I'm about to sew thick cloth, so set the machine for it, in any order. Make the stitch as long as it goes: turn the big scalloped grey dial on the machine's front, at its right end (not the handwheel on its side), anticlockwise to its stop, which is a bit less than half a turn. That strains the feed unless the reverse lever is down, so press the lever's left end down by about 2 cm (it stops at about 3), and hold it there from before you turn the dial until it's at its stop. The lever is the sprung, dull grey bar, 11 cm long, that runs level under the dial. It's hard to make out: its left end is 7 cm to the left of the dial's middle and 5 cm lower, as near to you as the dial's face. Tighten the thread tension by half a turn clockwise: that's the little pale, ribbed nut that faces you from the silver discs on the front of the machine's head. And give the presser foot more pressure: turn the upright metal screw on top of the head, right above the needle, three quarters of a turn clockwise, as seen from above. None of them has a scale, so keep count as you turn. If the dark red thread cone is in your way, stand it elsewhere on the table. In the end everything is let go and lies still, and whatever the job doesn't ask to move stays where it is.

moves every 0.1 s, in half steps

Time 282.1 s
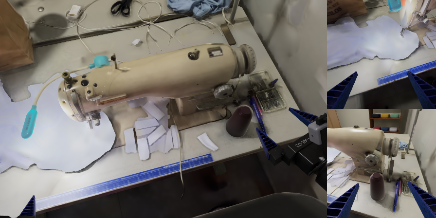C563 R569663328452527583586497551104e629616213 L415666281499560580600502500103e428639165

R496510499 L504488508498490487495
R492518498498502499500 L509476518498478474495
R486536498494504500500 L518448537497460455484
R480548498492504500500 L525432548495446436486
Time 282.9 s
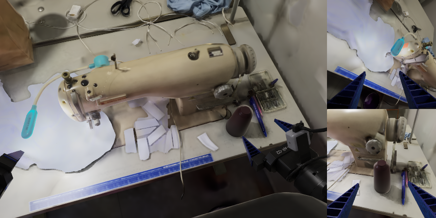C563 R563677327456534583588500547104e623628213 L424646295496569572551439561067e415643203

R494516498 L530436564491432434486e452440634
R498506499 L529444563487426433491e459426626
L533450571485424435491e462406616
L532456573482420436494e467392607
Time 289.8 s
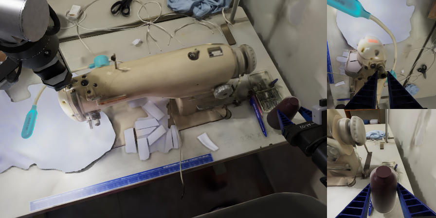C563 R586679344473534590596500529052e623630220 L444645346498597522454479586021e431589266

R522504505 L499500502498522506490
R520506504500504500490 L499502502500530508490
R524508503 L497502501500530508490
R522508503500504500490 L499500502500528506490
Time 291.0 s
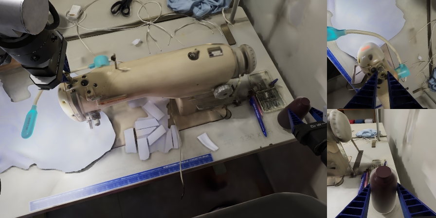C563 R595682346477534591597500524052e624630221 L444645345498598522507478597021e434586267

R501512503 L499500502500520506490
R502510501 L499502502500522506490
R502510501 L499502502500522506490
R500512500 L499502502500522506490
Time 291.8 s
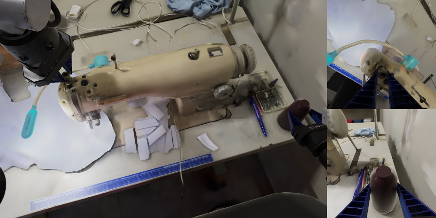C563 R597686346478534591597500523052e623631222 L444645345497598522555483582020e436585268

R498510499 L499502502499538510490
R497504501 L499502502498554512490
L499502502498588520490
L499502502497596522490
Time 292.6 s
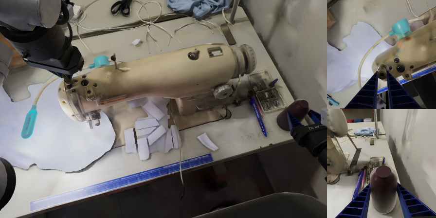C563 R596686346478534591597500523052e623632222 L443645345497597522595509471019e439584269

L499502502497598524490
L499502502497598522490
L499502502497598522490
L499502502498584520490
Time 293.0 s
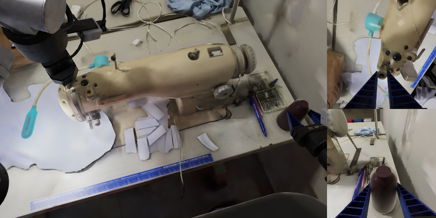C563 R596686346478534591597500524052e623632222 L443645346497598522550520416021e437584269

L499502502499570516490
L499502502501536509490
L499502502501508503490
hold
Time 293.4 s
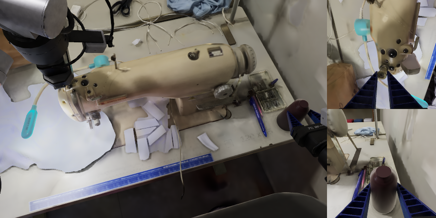C563 R596686346478534591597500524052e623632222 L443645346497597522528522407021e435584268

hold
hold
hold
R501500498500500500531 L499500502500500500516
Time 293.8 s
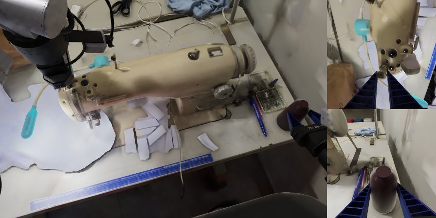C563 R596686346478534591597500524056e623632222 L443645346497597522528522407022e436584268

R501500498500500500531 L499500502500500500516
R501500498500500500522 L501500503500502500512
L506498502
R505490485 L506476495501492498500
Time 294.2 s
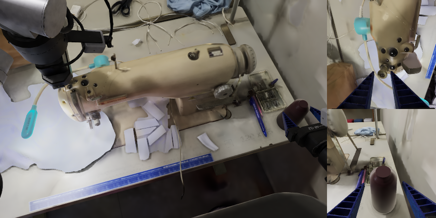C563 R596686346478534591597500524081e623631221 L442644346497598522529522407035e435584268

R507480471 L505454491501482496500
R513460445499502504500 L511448472512454489500
R514446427499504510500 L521454454522428482500
R498454439495510538500 L528480437530420478500e400494438
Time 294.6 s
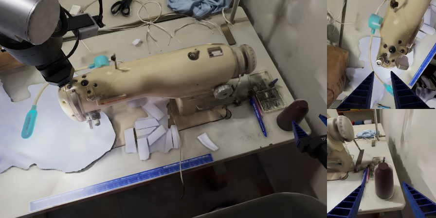C563 R598678335477534591597508521081e625624211 L444636340496595530563526427035e427581263

R480466456491518564500 L534498431535414475500e407502434
R470476474491520570500 L536512425539408468500e412512431
R467484484491518570500 L540518418543404461500e423520432
R464492489488516572500 L542522419548406454500e430528434
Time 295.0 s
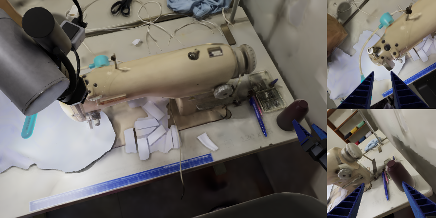C563 R592673330474527593582557507081e625620207 L448637330491588546593524473035e414583253

R480500492491508541500 L534518437537432463500e450524451
R481502494493508542500 L535522433540428458500e457530455
R470498497489514564500 L535528440544428451500
R459500496486514571500 L533536441550426446500e475560471
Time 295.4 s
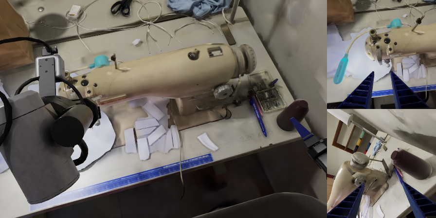C563 R586672329471522593552585496081e625620209 L453640321487576564597497523035e407589246

R451496502488512572495 L531548447554428439500e482584476
R446500504488510574495 L532558449558430434500e496612484
R432500510488510574495 L532572458562436429500e509644478
R420504515488510572500 L532582464562442427500e524670463
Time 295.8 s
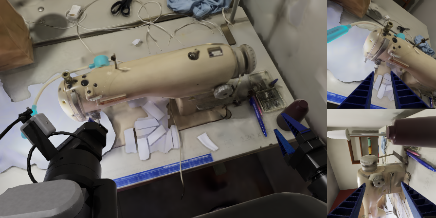C563 R574672330469514594501599485076e623627213 L457649316481554582571449549035e407608242

R409504524494508567500 L526590470565448424500e533680433
R405508531496508560500 L522598475568450421500e548682406
R401510534496508553500 L515606484574458416500e556668386
R402508532497506551500 L512612489579464415500e572652382
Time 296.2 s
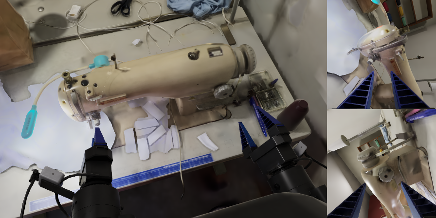C563 R555673336471504596459590484075e611642218 L460660316476526593524408532035e413633231

R425506525498504539500 L504600501566478435500e567610412
R449506518498502527500 L498588512551490457500e558574449
R476504509498500512500 L493556508524496484500e533534481
R491502503 L492522504
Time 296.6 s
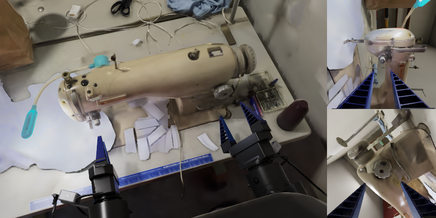C563 R546674339472500596446582484075e604649222 L461673318473505596498400505035e422647222

hold
hold
hold
L493500517
L491500531
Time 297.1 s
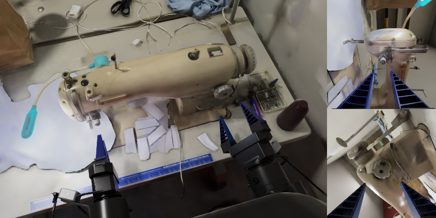C563 R546674339472500596445582484075e604649222 L460673320473505596498400505035e422646223

L488500546
L485500554
L487498542
L492498527
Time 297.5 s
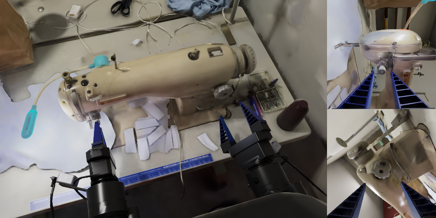C563 R546674339472500596445582484075e604649222 L458673328473505596498400505035e423645227

L496502511498500499471
L496500505500500500471
L499500502500500500483
L500500500500500500491
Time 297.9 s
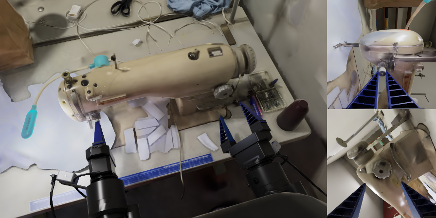C563 R546674339472500596445582484075e604649222 L457674329473505596498400505016e423645227

L500500500499500502491
L500500500499500502491
hold
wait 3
L500500500492502527490
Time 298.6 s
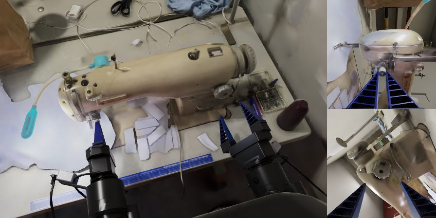C563 R546674339472500596445582484075e604649222 L457674329473505596503400506016e423645228

L500500500483502553490
L500500500479504575490
L500500500474506590490
L500500500472506596490
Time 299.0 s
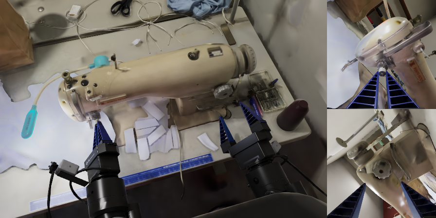C563 R546674339472500596445582484075e604649222 L457674329472505596550416519016e422642232

L500500500473506594490e502494513
L500500500473506594490e505496512
L500502500473504594490
L500502500472504596490
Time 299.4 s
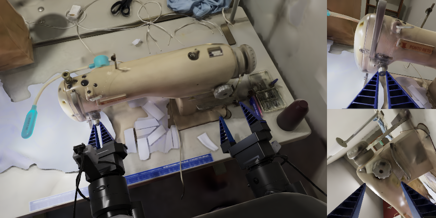C563 R546674339472500596445582484075e604649222 L457674329472505596595485528016e423640237

L500502500472506596490
L500502500473506594490e507494517
L500500500472506596490e509500511
L498502499473504594490
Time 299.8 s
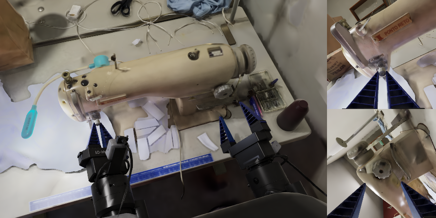C563 R546674339472500596445582484075e604649222 L457674329472505596580556520016e424638242

L500502500473506594490
L500500500472506596490
L500500500472506596490e508500507
L500500500479504581490e506508495
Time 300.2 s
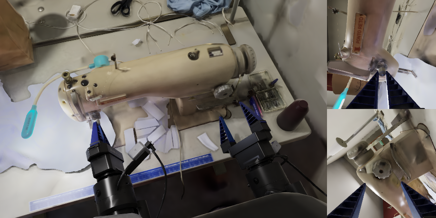C563 R546674339472500596445582484075e604649222 L457673329472505596524597501016e427636246

L498502499482504566490
L498502499491502535490
L500500500498500508490e499504496
hold
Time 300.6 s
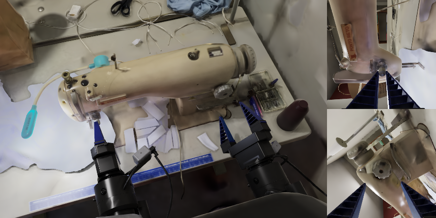C563 R546674339472500596445582484075e604649222 L457673329472505596502600495016e427636246

hold
L498500499500500500517
L498500499500500500517
L501500498500500500513
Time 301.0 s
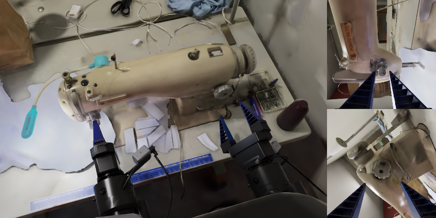C563 R546674339472500596445582484075e604649222 L456673329472505596502600495030e427637245

Le497514482
L507500477503500490500e494524467
L510502453506498481500
L551500451503508451494
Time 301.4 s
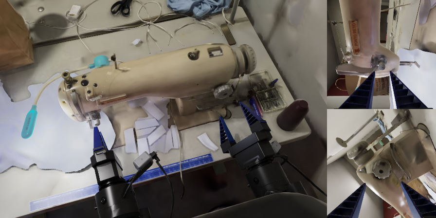C563 R546674339472500596445582484075e604649222 L459673324473506596515599498030e426640240

L590500459501520423494
L615498487492526410487e490518464
L622500513484526409490e494514473
L622496533477524413487
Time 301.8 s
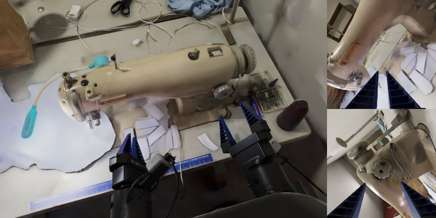C563 R546674339472500596445582484075e604649222 L483676322501525597570569482016e425642236

L626498541472528420492
L623494557475530433494
L613500566473530446500e519484539
L607504575471532458500e529476555
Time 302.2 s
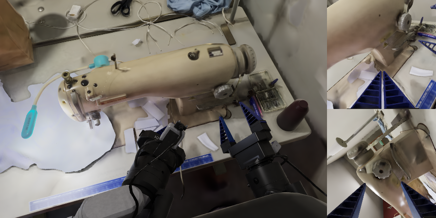C563 R546674339472500596445582484075e604649222 L511678332538539584585523452006e427638244

L601506579472532462500
L572500566479522475494
L545500550485514487494
L522502524495508496500
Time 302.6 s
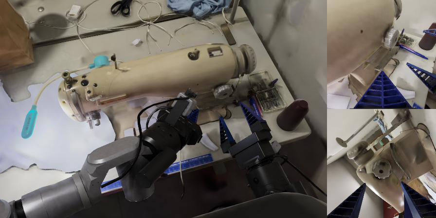C563 R546674339472500596445582484075e604649222 L525679342557543570578499438000e434630256

L502498513
hold
hold
hold
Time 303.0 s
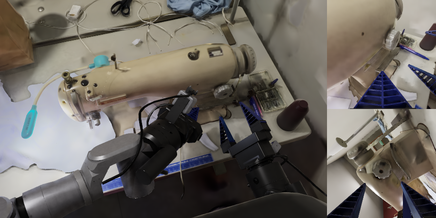C563 R546674339472500596445582484075e604649222 L525680343557543570578499438000e434629256

hold
hold
hold
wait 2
R498500506 L508508509
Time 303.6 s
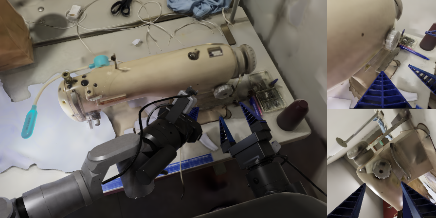C563 R546674340472500596445582483075e604649222 L525680343557542571578500437000e435629256

R499500510 L516516517
R497498518 L517520520
R496498526 L514520521
R496498528 L507522513
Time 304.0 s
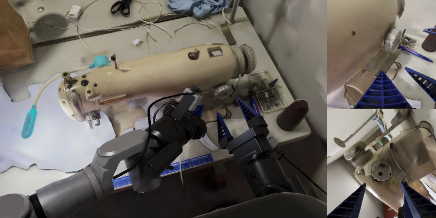C563 R544674343471501596445582483075e603651225 L529683347557542571578500437000e440631258

R497498529 L501524504
R496498528502502501495 L498526499
R496498528502502501495 L498524499
R496498528 L497524501
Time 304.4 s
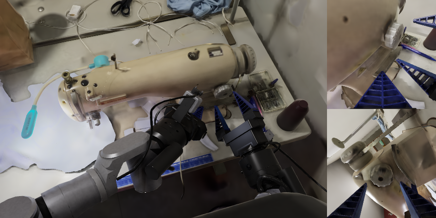C563 R543674348472500596445582484071e600653229 L529687348557542571578500437000e442633257

R498498527 L496534499
R497498522 L494532498
R499500518 L494526498
R500498515 L494518498
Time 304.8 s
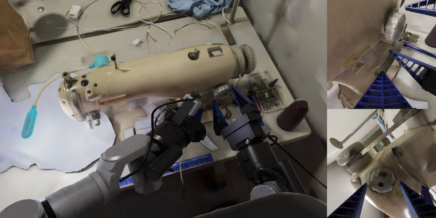C563 R542674352472500596445582484071e598654232 L530691348557541571578500437000e444635256

R501498509 L494514498
R501498504 L494512498
L494512498
R504498501 L494510498
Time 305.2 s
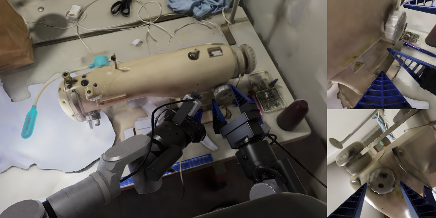C563 R542674353472500596445582484071e598654232 L530691348557542571578500437000e445636256

R504500501 L494510498
R504500501 L494510498
L494510498
L494508498
L494508498
L494508498
L494508498
R500500500500500500467 L494508498
R500500500500500500467 L494508498
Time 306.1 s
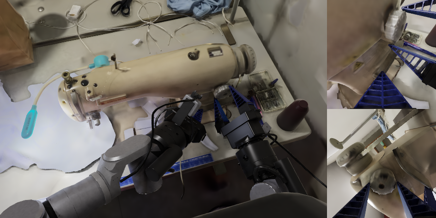C563 R542674353472500596445582484056e598654232 L530691348557542571578500437000e445636256

R500500500500500500480 L494508498
R500500500498500499486 L494508498
R500500500498500499485 L494508498
R500500500500500500485 L494508498
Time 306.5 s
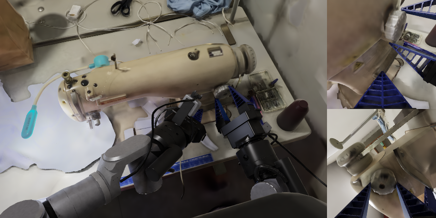C563 R542674353472500596445582484054e598654232 L530691348557542571578500437000e445636256

R500500500508500475490 L494508498
R500500500515500450490 L494508498
R500500500520500429490 L494508498
R500500500523500411490 L494508498
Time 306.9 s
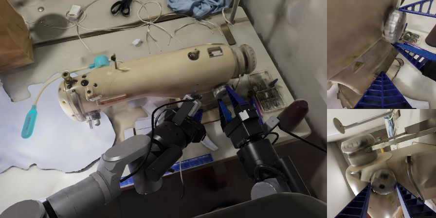C563 R542674353472500596485599496054e594655229 L530691348557542571578500437000e445636256

R500500500524500409490 L494508498
R500500500526500410490 L494508498
R500500500526500408490 L494508498
R500500500526500410490 L494508498
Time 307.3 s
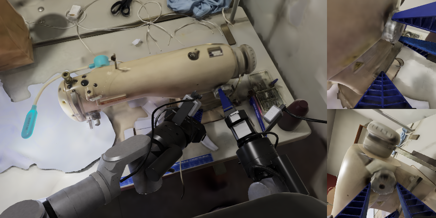C563 R542674353472500596552584515054e586657224 L530691348557542571578500437000e445636256

R500500500526500410490 L494508498
R500500500526502408490 L494508498
R500500500525502407490 L494508498
R500500500524500409490 L494508498
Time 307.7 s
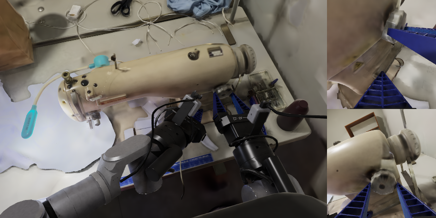C563 R542673353473500596590534525053e580659222 L530691348557542571578500437000e445636256

R501500498524500417490 L494508498
R501500498522500423490 L494508498
R500500500517502438490 L494508498
R500500500513502450490 L494508498
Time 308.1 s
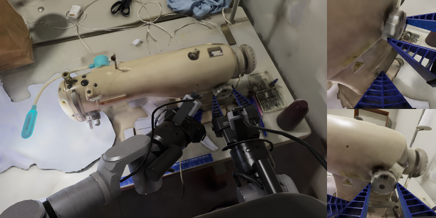C563 R542673353473500596593476526053e576659221 L530691348557542571578500437000e445636256

R501500498513500458490 L494508498
R501500498511500464490 L494508498
R500500500511500464490 L494508498
R500500500500500500490 L494508498
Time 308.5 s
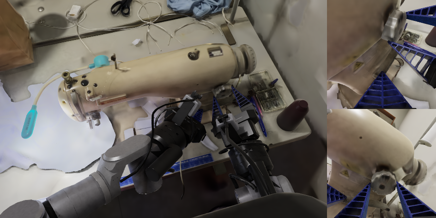C563 R542673353473499596583450523054e574659220 L530691348557542571578500437000e445636256

R500500500500500500490 L494508498
R500500500503500490490 L494508498
L494508498
L494508498
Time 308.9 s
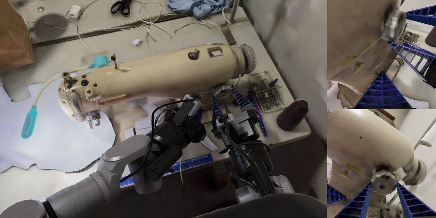C563 R542673353473499596582448523054e574659220 L530691348557542571578500437000e445636256

L494508498
R500500500500500500521 L494508498
R500500500500500500521 L494508498
R501500498500500500516 L494496498
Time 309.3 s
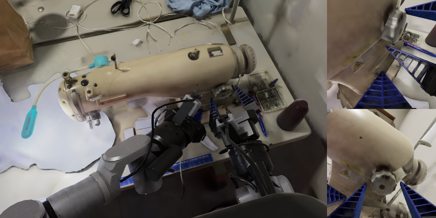C563 R542673353473499596582448523072e574659220 L530691348557542571578500437000e445636256

L494484498
R505500483 L488462490
R511500466 L483448480
R532502443 L472454462
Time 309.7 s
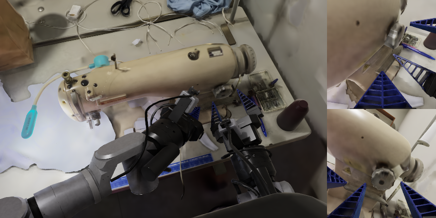C563 R544673349473499596582448523074e575658216 L526683345556543571578500438000e438632256

R553502431 L469460451
R551504444 L471476458
R537502463 L482484469
R518498483 L492490485
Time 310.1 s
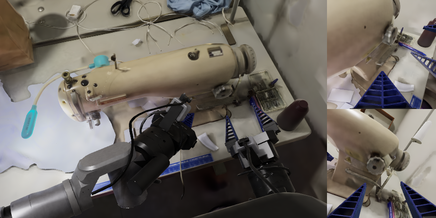C563 R552673339473499596582448523074e582654207 L521679338557542571578500437000e429630253

R508500494 L495496494
L498498499
hold
hold
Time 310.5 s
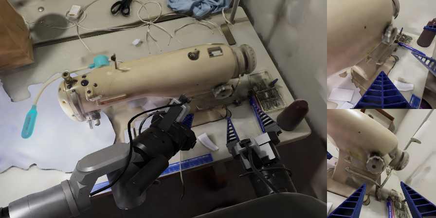C563 R552673339473499596582448523074e582653206 L521678338557542570578500437000e428630252

hold
hold
hold
hold
